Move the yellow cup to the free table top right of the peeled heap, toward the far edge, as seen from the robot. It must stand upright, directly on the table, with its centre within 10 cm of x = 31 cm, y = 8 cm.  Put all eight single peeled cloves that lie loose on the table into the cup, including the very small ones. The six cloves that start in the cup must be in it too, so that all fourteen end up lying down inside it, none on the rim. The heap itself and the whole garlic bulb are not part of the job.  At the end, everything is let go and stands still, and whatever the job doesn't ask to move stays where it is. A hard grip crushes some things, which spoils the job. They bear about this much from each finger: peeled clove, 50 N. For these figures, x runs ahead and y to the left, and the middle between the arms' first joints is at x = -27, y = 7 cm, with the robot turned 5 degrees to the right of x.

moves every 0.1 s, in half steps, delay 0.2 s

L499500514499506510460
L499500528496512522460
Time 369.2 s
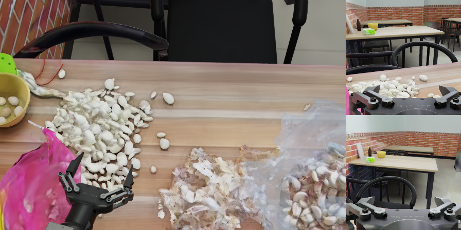C563 R604661318483523596598497518103e599675163 L470705332523529593597502476103e436681175

L497500551496522539460e398520589
L496498565495528549460e377516621
L493498575493530555469
L497498575491530555480
L494498577494530557493
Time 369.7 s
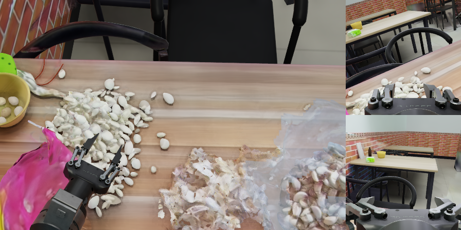C563 R604661318483523596598497518103e599675163 L470706344528543586584533457039e418683195

L494498577493530555500
L489500573491530555500
L487500574489530555500e526522622
L485500572487530556500e490478640
L473492575491530555500
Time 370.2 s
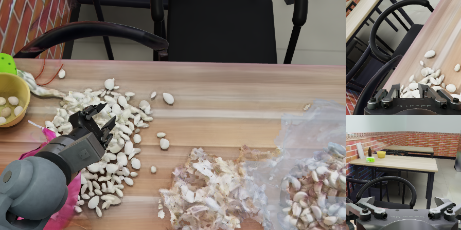C563 R604661318483523596598497518103e599675163 L469707361524563574543561434032e403679231

L470498561487532554500
L466500558485534556500
L455496553484534556500e506450600
L452498545481534554500e515454589
L445496536481532550500
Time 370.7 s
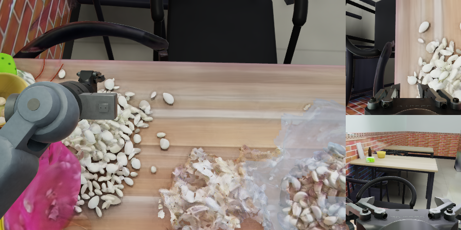C563 R604661318483523596598497518103e599675163 L461707376508580560487561421032e400667261

L433496529479532550500
L422496520475530549500
L421498514473530549500e499432554
L420504508473532547500e497430549
L414506503470532545500
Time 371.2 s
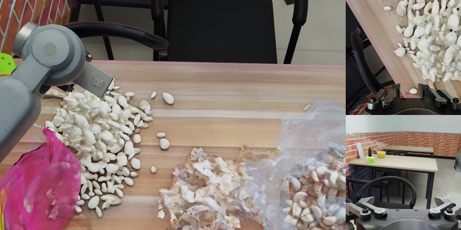C563 R604661318483523596598497518103e599675163 L443707381484590541439523425032e402651279

L413514495468530543500
L413516493466528544500e500406542
L419516490470526539500e506420538
L427514493473522533500
L449514493480516522500
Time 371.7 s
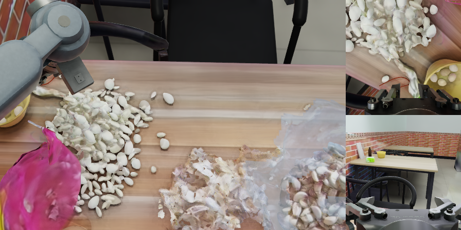C563 R604661318483523596598497518103e599675163 L425710379461589525421482442032e402636288

L465512493485510516500
L481504496493504509500e505476510
L496500498e503482506
L500496504
hold
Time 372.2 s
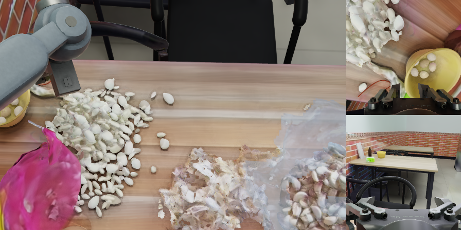C563 R604661318483523596598497518103e599675163 L417713377452586519419466452032e404630292

hold
L491518511
L482538520
L471550515
L467552509e509494507
L471546507e507490509
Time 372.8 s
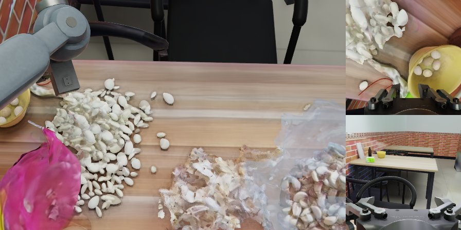C563 R604661318483523596598497518103e599675163 L415719380453586519419467451032e405630293

L471534509
L485518508
L492508501
hold
hold
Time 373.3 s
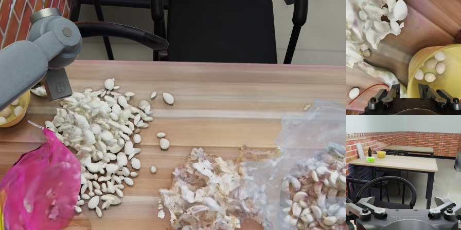C563 R604661318483523596598497518103e599675163 L410726382453586519420466451032e407630294

L500500500500502500468
L500500500500502500468
L500500498500500500478
hold
hold
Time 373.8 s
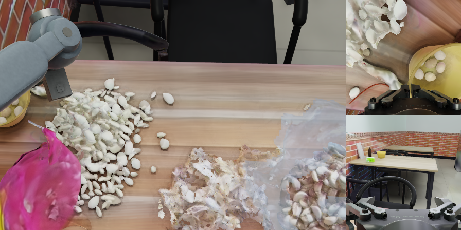C563 R604661318483523596598497518103e599675163 L410726382452586519419466452005e406630294

hold
L500478498
L500454500
L512422503500502500496
L526406503500506500496
L566424501502512500496e501448508
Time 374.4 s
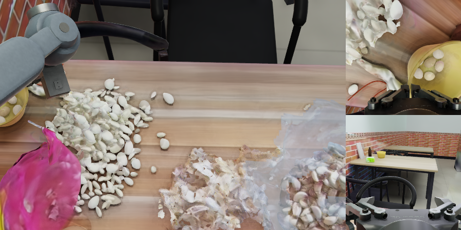C563 R604661318483523596598497518103e599675163 L410718381452586518420465452005e406627294

L596450496502518500496e516452518
L618476492500522500496
L624486492500522500496
L626494489500522500496
L628496489502522500496e550474533
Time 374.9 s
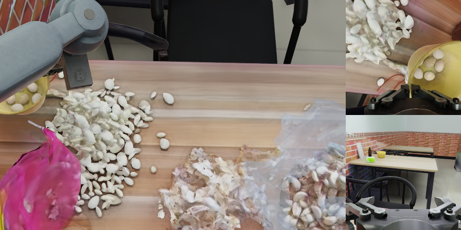C563 R604661318483523596598497518103e599675163 L433707380456586525413466464005e410619298

L625496487502522500496e554466535
L624494490502526500496
L623496486502526500496
L621500482502528500496
L623502480500530500496e565470528
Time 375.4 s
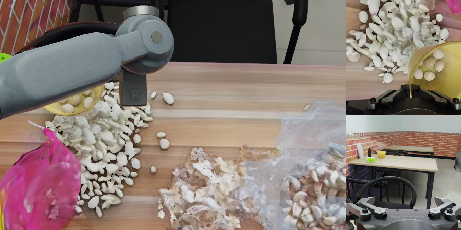C563 R604661318483523596598497518103e599675163 L468707376463586535407466486005e424614306

L618502478500530500496e569462525
L617496482502532502496
L616502478502532500496
L618504476500534500496
L618504474500534500496e574476515
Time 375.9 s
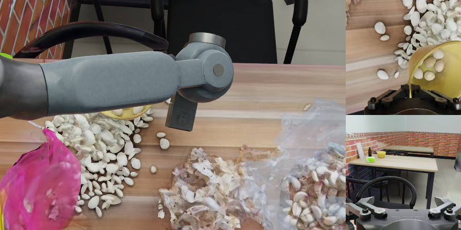C563 R604661318483523596598497518103e599675163 L495709371473586543406466509005e438611311

L618504476502532500496e578474512
L614500478502532502496
L614502478502532502496
L615504480502532500496
L599524482500528500496
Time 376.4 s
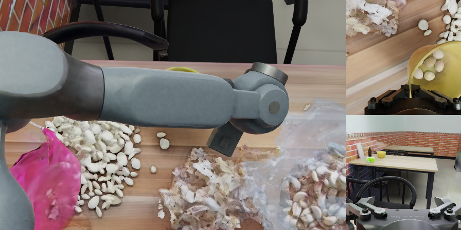C563 R604661318483523596598497518103e599675163 L525710364486586549413466536005e455610313

L581540486500522500496
L544556494500512500496
L520560500e514560499
L501550506e502558498
L500542502
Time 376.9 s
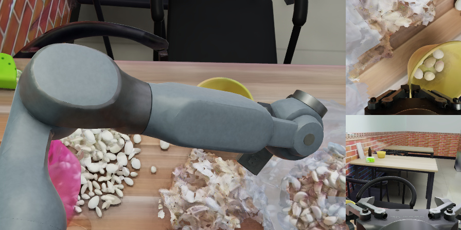C563 R604661318483523596598497518103e599675163 L543721360495586551420466550005e466615314

L501518506
L500508502
L500504500
hold
hold
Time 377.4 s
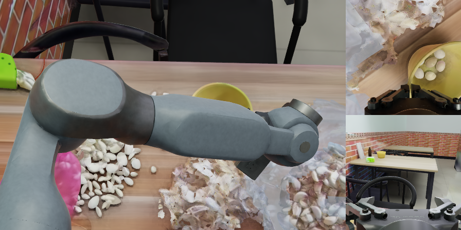C563 R604661318483523596598497518103e599675163 L543726361495586551420466550005e467622313

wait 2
L500502500500502500532
L500502500500502500532
L498496500500500502525
L500492498500500500508
L503472486e488502501
L504452476e484492502
L501438468498496496500
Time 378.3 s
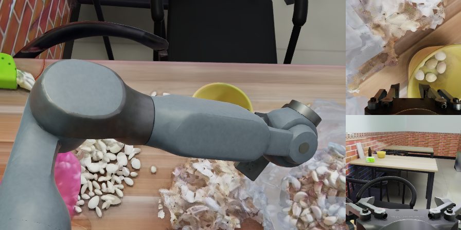C563 R604661318483523596598497518103e599675163 L542723359495586550420466549035e465621313

L491430471495490494500
L466448505491472489500
L447474529484460483500
L429492551482452482500
L427498558482450482500e451488497
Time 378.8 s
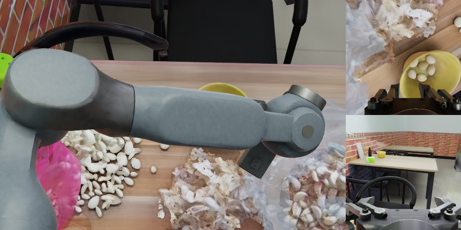C563 R604661318483523596598497518103e599675163 L536713356493591542410476537035e458618314

L429502555480448480500e457488496
L426496562482448482500
L424500564482448482500
L426508560482450482500
L422520560482450482500
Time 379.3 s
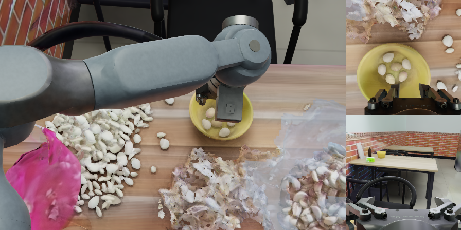C563 R604661318483523596598497518103e599675163 L517715370496598519400497493035e446619313

L422528560482450482500
L431536553484460483500e496518498
L441540548487466487500e506516499
L453532537491478493500
L470526525496486496500
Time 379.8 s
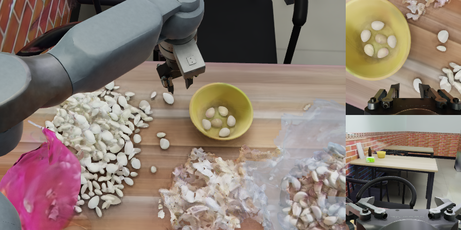C563 R604661318483523596598497518103e599675163 L502722381505600505409507459035e442623312

L489512513498494498500
L502502504
L504496502
L504496500
L504496500
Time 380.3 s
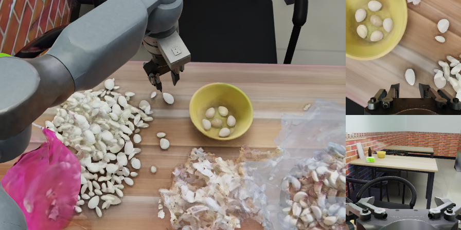C563 R604661318483523596598497518103e599675163 L498726384506600503412507453035e444626312

L504496502
L502496502
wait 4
L499514494500490500500
L499526490500480500500
L499542486500480500500
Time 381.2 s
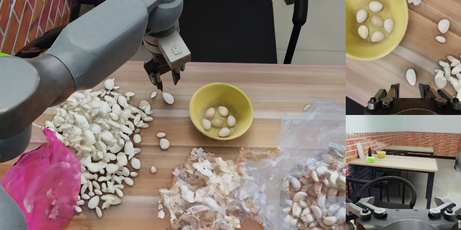C563 R604661318483523596598497518103e599675163 L498726384506600503413507452035e444627311

L501546490500484500500
L501542494500490500500
L500538500
L496522502
L494510503
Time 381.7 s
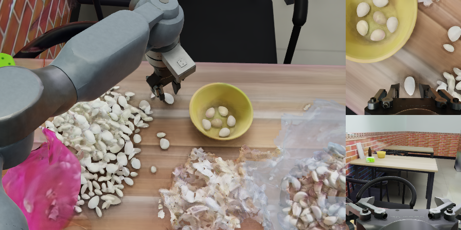C563 R604661318483523596598497518103e599675163 L499735382506600504419508442035e444630311

L496502502
L496502502
hold
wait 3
L500502500500500500477
L500502500500500500477
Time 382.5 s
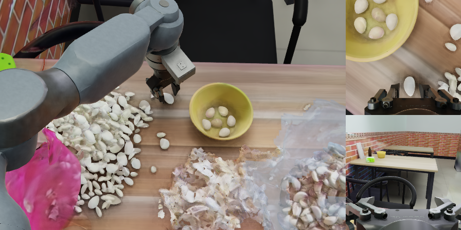C563 R604661318483523596598497518103e599675163 L499736382506600504419507442035e444631311

L500500500500500500483
L500500500500500500493
L500500500500500500493
L500500500500500500493
L498476500
L498452498
L502416500
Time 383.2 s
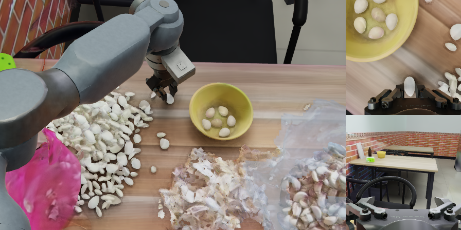C563 R604661318483523596598497518103e599675163 L498736381506600504419507442019e443630311

L508394497
L539406488504500496490
L568428475505500493490
L602464454503504494490
L619482448503502492490
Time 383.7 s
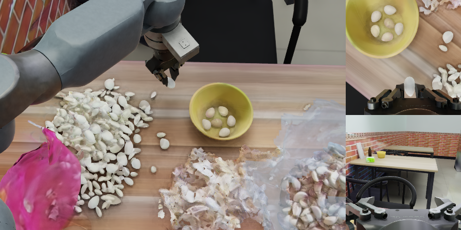C563 R604661318483523596598497518103e599675163 L503715380507600506420510441019e440622311

L617514448503502492490
L598536456503502494490e543514506
L557564472e534524503
L528576483
L502568496
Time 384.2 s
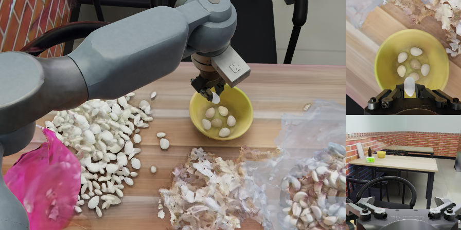C563 R604661318483523596598497518103e599675163 L529722369513599509419516443019e447624312

L498548500
L500520502
L502506500
hold
hold
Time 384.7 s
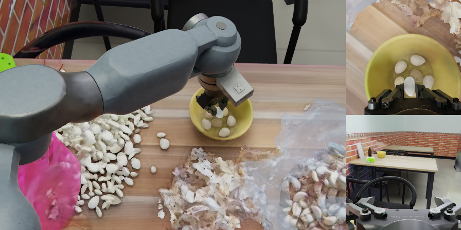C563 R604661318483523596598497518103e599675163 L529730369512599509420515442019e450629312

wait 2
L502498500500500498519
L500498500500500498519
L500496498500500500515
L500494498500500500505
L500472498500502500500
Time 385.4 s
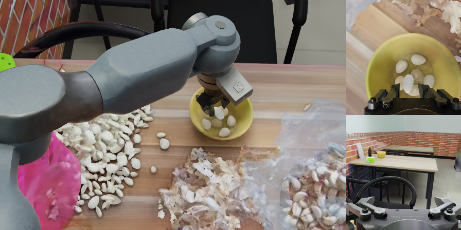C563 R604661318483523596598497518103e599675163 L529730369513599509420516442036e449628312

L498452498
L485428491500510500500
L470418481498516502500
L436444462496524504500
L414474446497532506500
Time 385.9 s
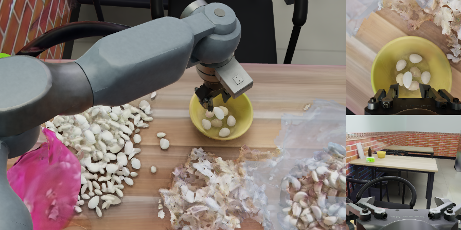C563 R604661318483523596598497518103e599675163 L525717368512599508416514447037e443623311

L395510436497534508500
L401522434497534506500
L420540440496528504500
L435550452498520504500
L460546466498514502500
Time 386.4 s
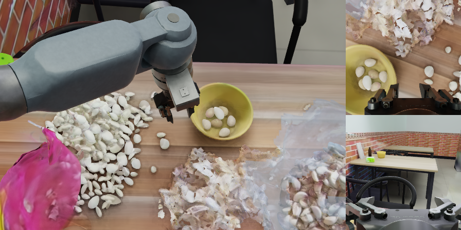C563 R604661318483523596598497518103e599675163 L500719354508600503404509473037e424618306

L474538477498508502500
L491518489
L495508492
hold
hold
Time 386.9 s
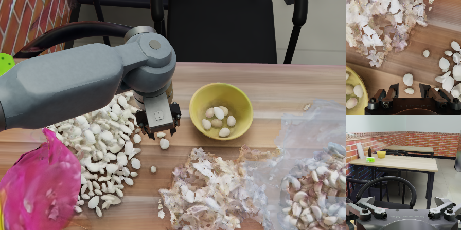C563 R604661318483523596598497518103e599675163 L495725350507600502403507478037e419620304

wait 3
L502518500500494500500
L502534502500488500500
L502544502500488500500
L500544504500492500500
L500538504
L500532504
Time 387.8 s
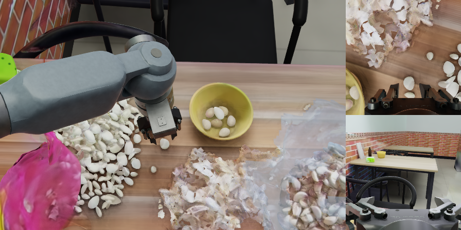C563 R604661318483523596598497518103e599675163 L496733350508600502404508472037e420623304

L500518504
L498506502
hold
hold
hold
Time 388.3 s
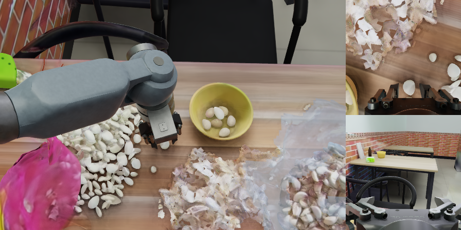C563 R604661318483523596598497518103e599675163 L496737350508600502404508472037e422626304

hold
hold
hold
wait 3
L500500500500500500476
L500500500500500500476
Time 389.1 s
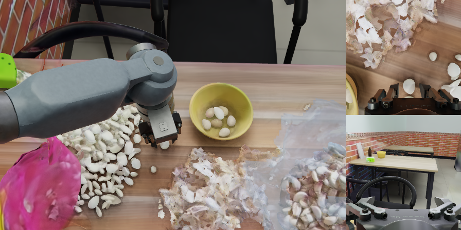C563 R604661318483523596598497518103e599675163 L496736350507600502405508471037e422626304

L500500500500500500482
L500500500500500500492
L500500500500500500492
L500500500500500500492
L500478500
L498456498
L502420500
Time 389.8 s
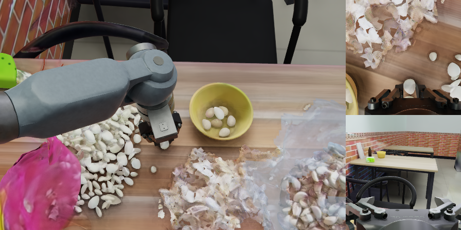C563 R604661318483523596598497518103e599675163 L496734351507600502405507471022e421623304

L504400498
L535408511502502496490
L560428516501502494490
L593462525501500494490
L612482537503500492490
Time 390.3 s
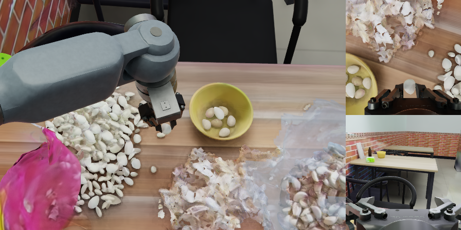C563 R604661318483523596598497518103e599675163 L502716352509600502405509472022e423618305

L612512531501500492490
L596532531501498494490
L558560520
L529574513502498498490
L503568506
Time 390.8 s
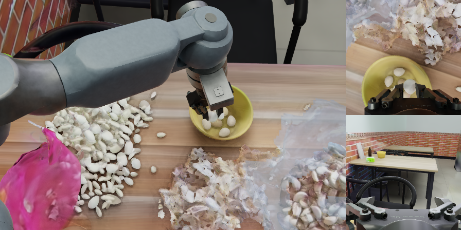C563 R604661318483523596598497518103e599675163 L527721359515599505405516472022e440621311

L500548500
L502522500
L500510498
hold
hold
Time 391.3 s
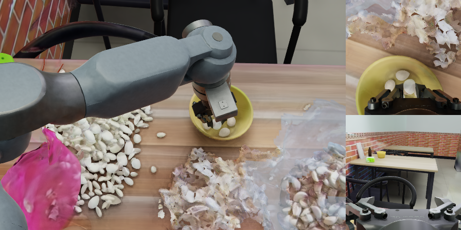C563 R604661318483523596598497518103e599675163 L527729360515599505406515471022e444626312

L502500498500502498519
L502500498500502498519
L500498498498502500516
L500496498498500500505
L500470500
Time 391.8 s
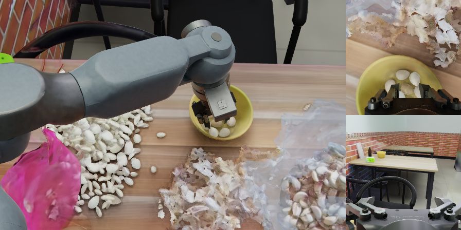C563 R604661318483523596598497518103e599675163 L527729360515599505405516472039e443625312

L498444500502500500500
L477424514504502502500
L454422521504502504500
L416450541504502504500
L393480551504504504500
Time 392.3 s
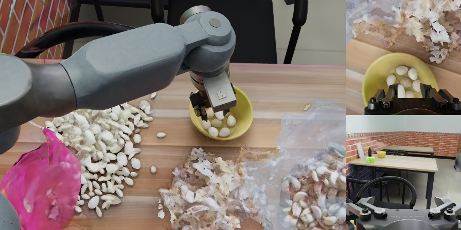C563 R604661318483523596598497518103e599675163 L522716362513599506405514472040e439621311

L373500557505502506500
L373500559507500505500
L375500559507500505500
L375500559505502506500
L377512559505502506500
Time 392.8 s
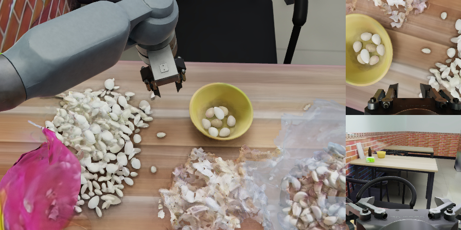C563 R604661318483523596598497518103e599675163 L492714376509599510404511475040e426617307

L375522559507500505500e470520485
L392540547505500506500e481528488
L413548537
L444542524500500502500
L457534516
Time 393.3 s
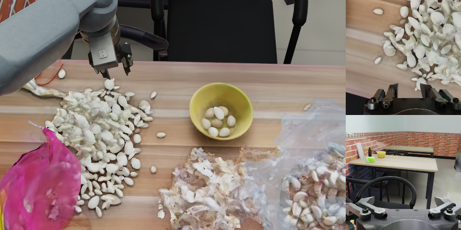C563 R604661318483523596598497518103e599675163 L465721389505599514403508478040e419620304

L485516508
L494504503
hold
hold
hold
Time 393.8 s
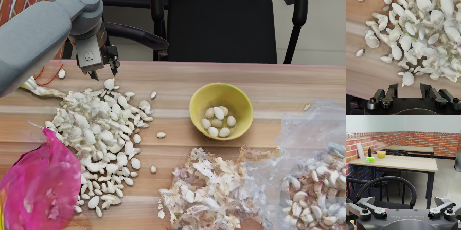C563 R604661318483523596598497518103e599675163 L460725391504599514403507478040e420623304

L502514500502490500500
L502528502502480500500
L504542498500480500500
L502544502500484500500
L496540504500490500500
L499534506
L496518504
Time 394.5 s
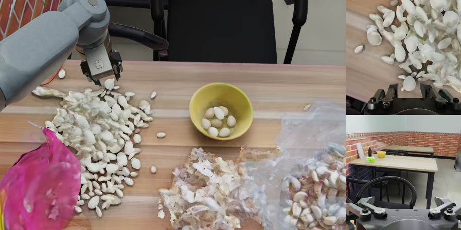C563 R604661318483523596598497518103e599675163 L461734391502599515406508466040e422627305

L496508500
L496502502
L496502502
hold
hold
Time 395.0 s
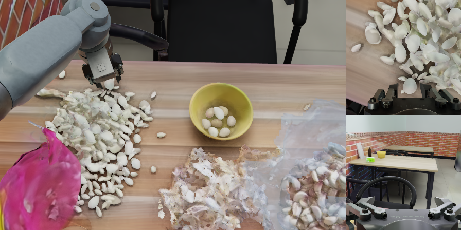C563 R604661318483523596598497518103e599675163 L461736392502599516407508465040e424628305

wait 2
L500500500500500500476
L500500500500500500476
L500500500500500500483
L500500500500500500492
L500500500500500500492
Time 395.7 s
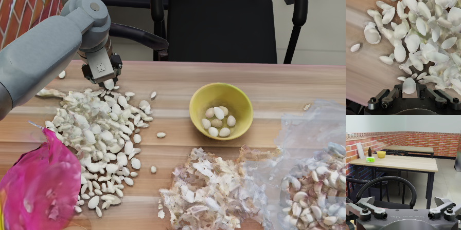C563 R604661318483523596598497518103e599675163 L460736392502599516407508465024e423628305

L500500500500500500492
L504476496
L505452493
L531416487
L556396476498500496490
L593406465497504494490
L607428461497504494490
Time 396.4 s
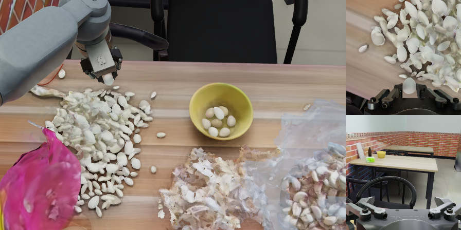C563 R604661318483523596598497518103e599675163 L465723388502599514407507464024e422623305

L624464451495504494490
L630482451495502492490
L629496447495502492490
L626498449495502494490
L627498447493504495490
